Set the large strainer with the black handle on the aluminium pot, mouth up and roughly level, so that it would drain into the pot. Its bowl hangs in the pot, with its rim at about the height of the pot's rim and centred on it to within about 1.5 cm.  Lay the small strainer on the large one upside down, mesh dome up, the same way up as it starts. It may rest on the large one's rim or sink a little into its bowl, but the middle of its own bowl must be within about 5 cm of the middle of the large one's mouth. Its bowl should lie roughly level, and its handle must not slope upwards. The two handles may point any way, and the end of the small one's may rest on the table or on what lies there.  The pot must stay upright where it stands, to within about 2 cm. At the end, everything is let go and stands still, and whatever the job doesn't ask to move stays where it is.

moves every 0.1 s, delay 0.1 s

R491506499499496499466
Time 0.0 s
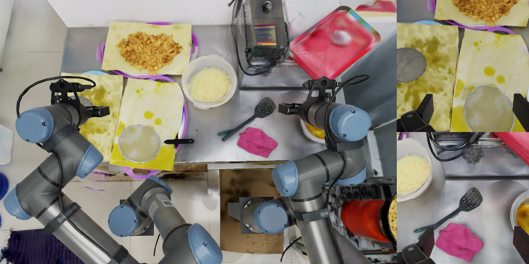C575 R577703327499588548600501501088 L405703325500588547600499502088

R481513498498492499466
R461526497496484497467
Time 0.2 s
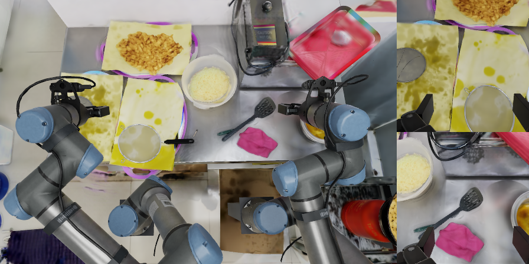C575 R575704327498588548600500503079 L405703325500588547600499502088

R448534496494479496484
R436541495493473495500
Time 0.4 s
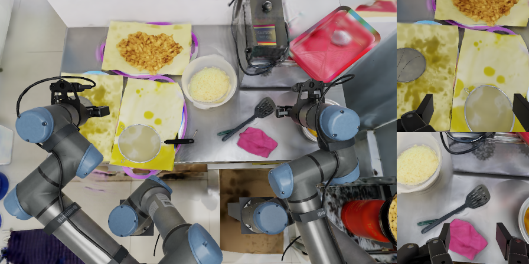C575 R568708327495589545599499513054 L405703325500588547600499502088

R435543494492472495500
R433545494492472495500
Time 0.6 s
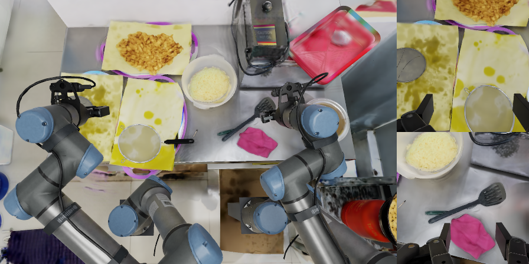C575 R557716326491591540595497530054 L405703325500588547600499502088

R433544494492472495500
R432544494493472495500
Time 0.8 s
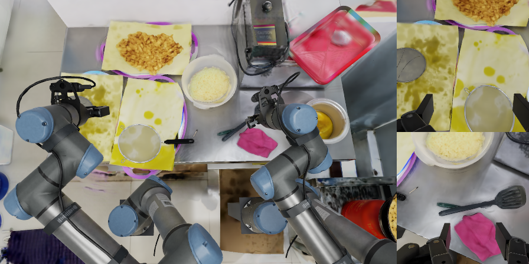C575 R545724324487594533589496546054 L405703325500588547600499502088

R433544494493472495500
R433545494493472495500
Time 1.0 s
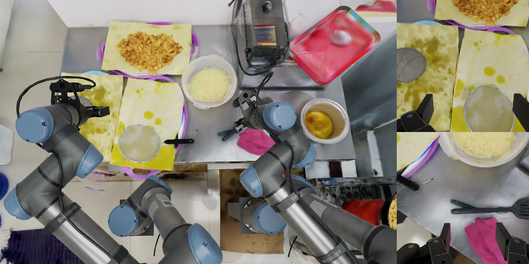C575 R533732323485595526579496561054 L405703325500588547600499502088

R433545494492472495500
R433545494492472495500
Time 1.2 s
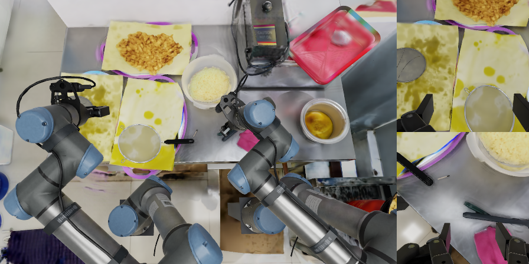C575 R521740322484597519567496574054 L405703325500588547600499502088

R433545494492472495500
R433544494493472495500
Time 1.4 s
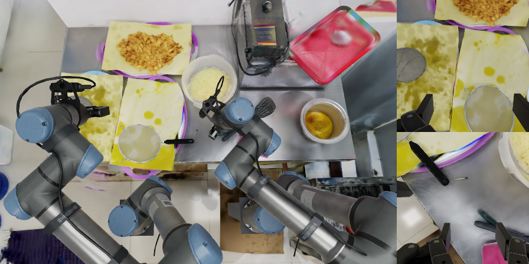C575 R509748321485598511553498585054 L405703325500588547600499502088

R433544494493472495500
R433543494493472495500
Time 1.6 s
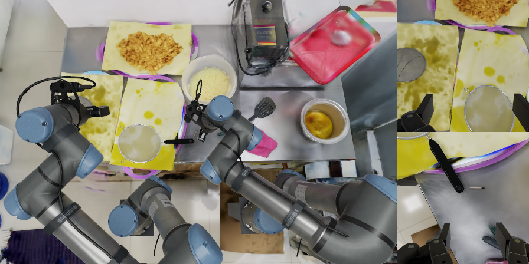C575 R497756320486599504537501593054 L405703325500588547600499502088

R433543495492472495500
R435542495492473495500
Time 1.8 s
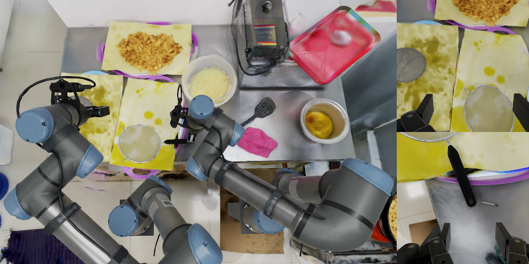C575 R485764319489599498520505598054 L405703325500588547600499502088

R438541495493474495500
R453532495495480497500
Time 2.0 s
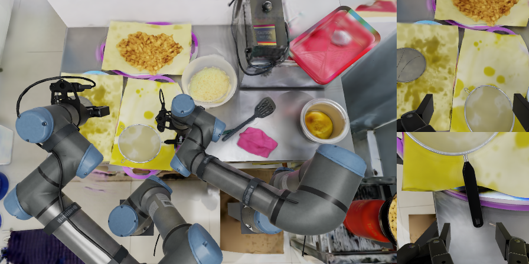C575 R473771318493599491504509600054 L405703325500588547600499502088

R465524496496485498500
R483511499498493499500
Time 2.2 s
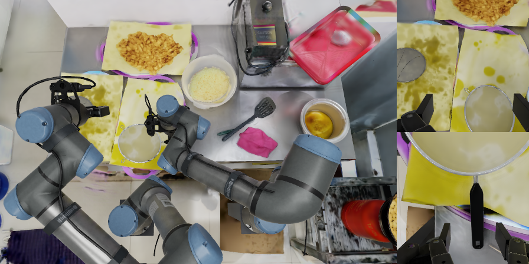C575 R466776317497599488493512599054 L405703325500588547600499502088

R491505500499497499500
hold
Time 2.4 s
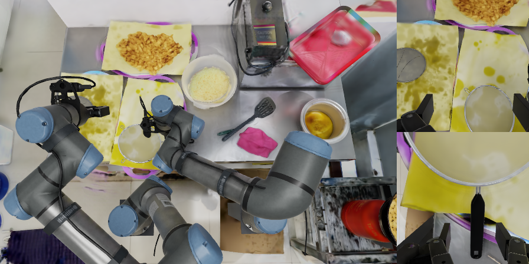C575 R462779316498599486487514598054 L405703325500588547600499502088

hold
hold
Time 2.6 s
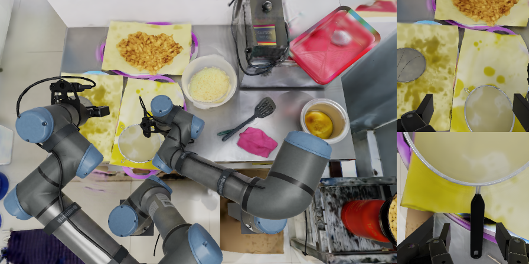C575 R462779317498599486488514598054 L405703325500588547600499502088

hold
R499510500
R499521500
R499538500499499501500
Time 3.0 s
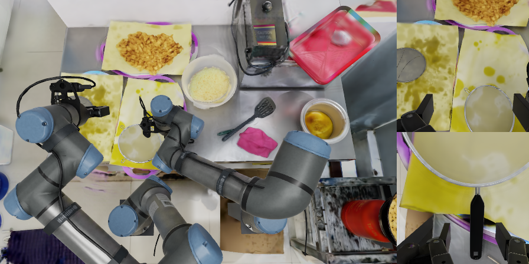C575 R462781317498599486488514598054 L405703325500588547600499502088

R499548500
R500543500
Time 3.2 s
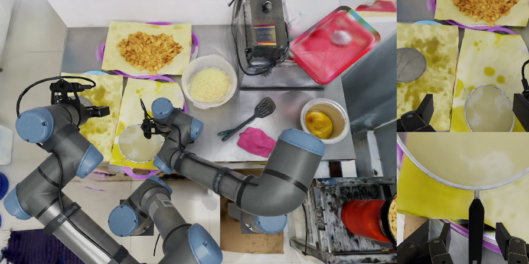C575 R461788317498599486487514598054 L405703325500588547600499502088

R500532501500500501500
R501514501
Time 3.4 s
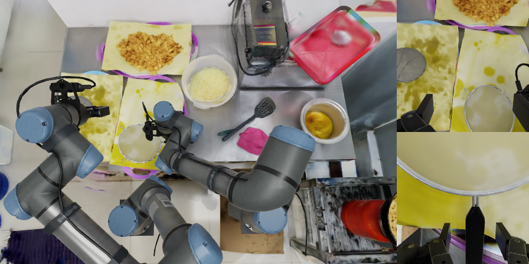C575 R461795317497599485487514598054 L405703325500588547600499502088

R501507500
hold
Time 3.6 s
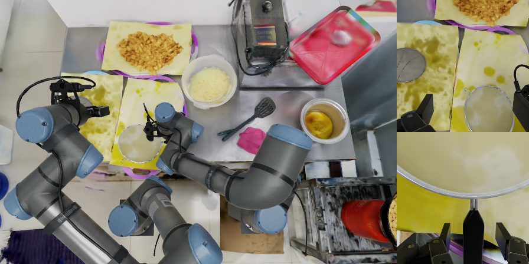C575 R461798317497599485486514598054 L405703325500588547600499502088

hold
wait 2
R500500500500500500460
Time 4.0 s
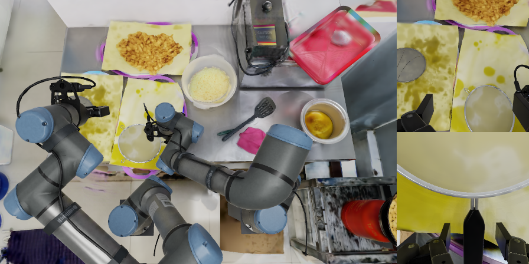C575 R461798317497599485486514598054 L405703325500588547600499502088

R500500500500500500460
R500500500500500500460
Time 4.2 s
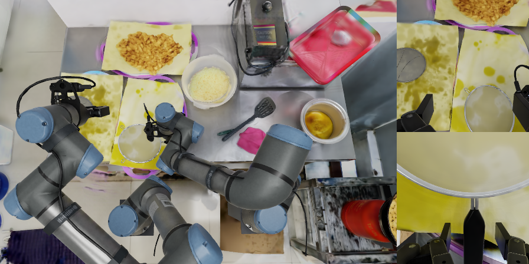C575 R461798317497599485486514598045 L405703325500588547600499502088

R500500500500500500464
R500500500500500500475
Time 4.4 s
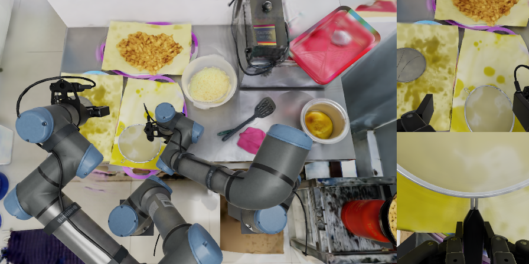C575 R461798317497599485486514598025 L405703325500588547600499502088

R500500500500500500475
R500491500500500500475
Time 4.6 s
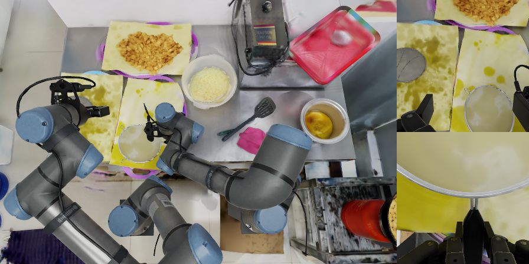C575 R461798317497599485486514598025 L405703325500588547600499502088

R500483500
R503464501
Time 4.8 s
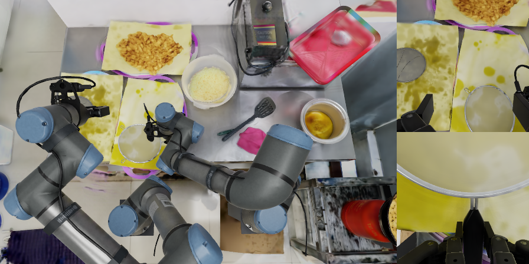C575 R461797317497599485486514598025 L405703325500588547600499502088

R506452502
R514445503
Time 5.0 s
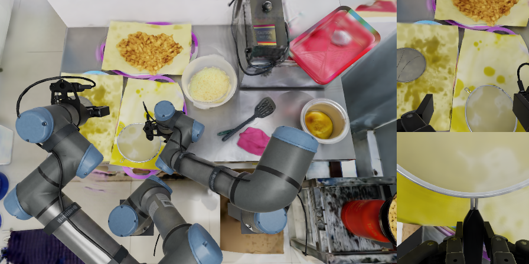C575 R462791317497599485486514598025 L405703325500588547600499502088

R520447503
R521460503
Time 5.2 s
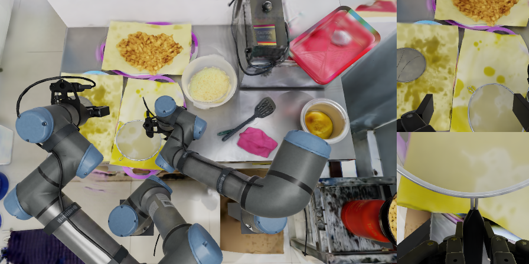C575 R465781317497599485486514598025 L405703325500588547600499502088

R516471503
R508487502
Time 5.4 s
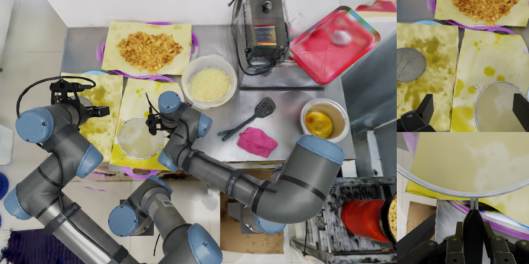C575 R468774317497599485486514598025 L405703325500588547600499502088

R503494501
hold
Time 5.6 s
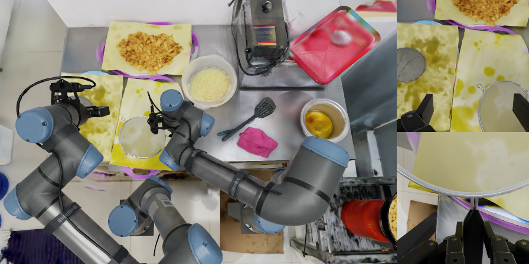C575 R470772318497599485486514598025 L405703325500588547600499502088

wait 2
R511498499500503500490
R521498497500505499490
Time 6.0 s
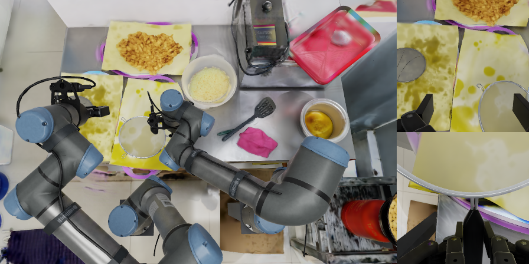C575 R470771318497599485487514598025 L405703325500588547600499502088

R544496493499511498490
R558496490499514497490
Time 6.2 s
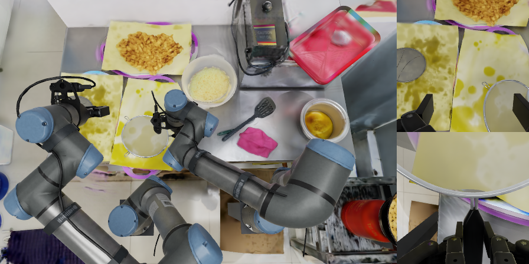C575 R475771317497599485491514599025 L405703325500588547600499502088

R572494489499518496490
R574494488499519496490
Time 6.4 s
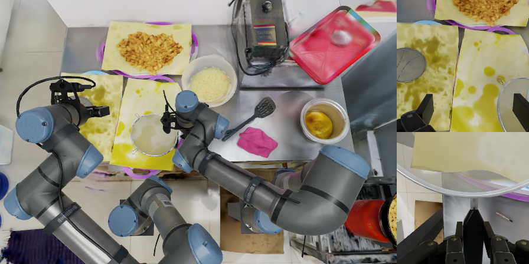C575 R486770315497599485500515599025 L405703325500588547600499502088

R577494489499520496490
R578495489498520496490
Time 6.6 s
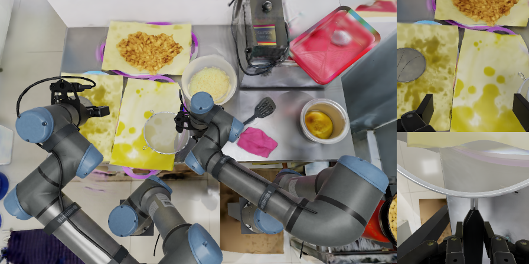C575 R499769313498599485513516598025 L405703325500588547600499502088

R578495490498520496490
R577495490498520496490
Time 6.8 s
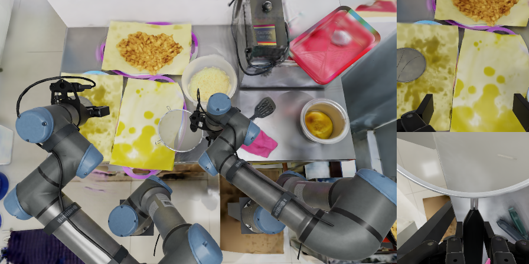C575 R513768311498599484525516595025 L405703325500588547600499502088

R577496490499520496490
R577496491499520496490
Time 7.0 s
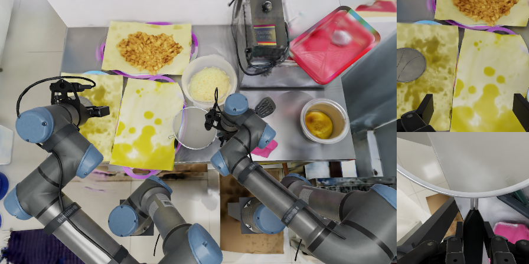C575 R527767310499599483537516591025 L405703325500588547600499502088

R578496492499521495490
R578496492499521495490
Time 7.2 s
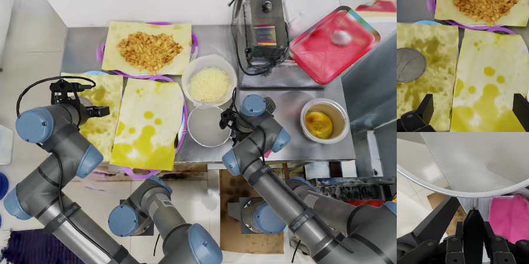C575 R541766308499598483549516586025 L405703325500588547600499502088

R578497492499522495490
R577497493498522496490
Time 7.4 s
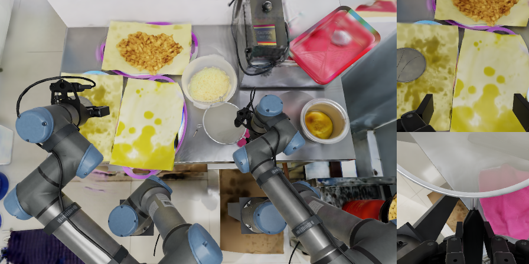C575 R555765307500598482560514578025 L405703325500588547600499502088

R577497494498522496490
R578496495498522496490
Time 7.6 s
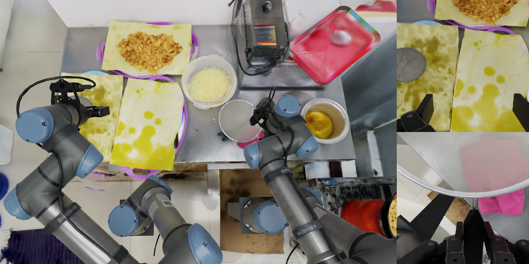C575 R569765306500598481571514569025 L405703325500588547600499502088

R578497495499522495490
R578497495499523495490
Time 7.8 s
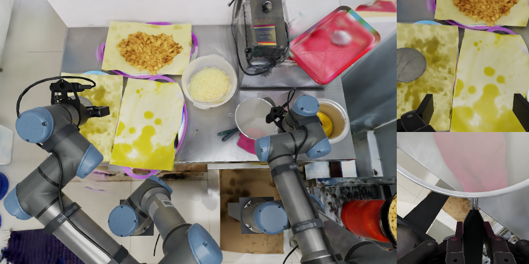C575 R583764305500598480580512558025 L405703325500588547600499502088

R578497496499523495490
R578497497498523496490
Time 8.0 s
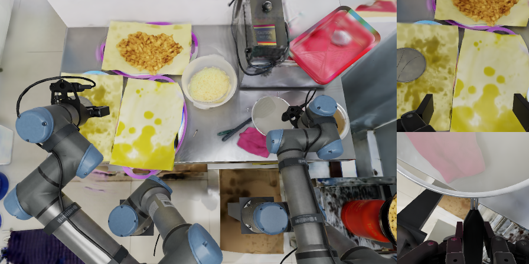C575 R597764304500598480588510546025 L405703325500588547600499502088

R578497498498523496490
R578498498498523495490
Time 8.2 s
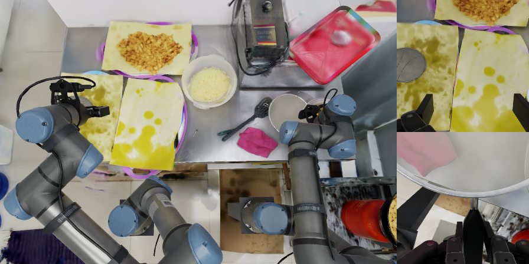C575 R611763304499598479594508533025 L405703325500588547600499502088

R575498498499522495490
R572499498499522495490
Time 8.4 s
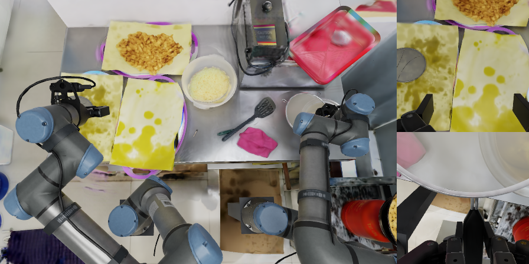C575 R625763303499598478598505519025 L405703325500588547600499502088

R555499499499517497490
R541499499499513498490
